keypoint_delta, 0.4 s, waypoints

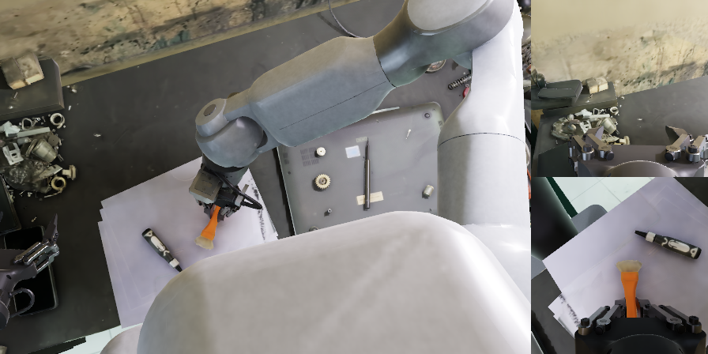R -97 1077 113, -13 94 -31, -92 0 40, 17. L -384 904 97, 4 60 80, 100 -1 -3, 89. Camera 1125, 0 98 18, 100 0 0

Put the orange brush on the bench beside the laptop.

R503492508482500508513500495
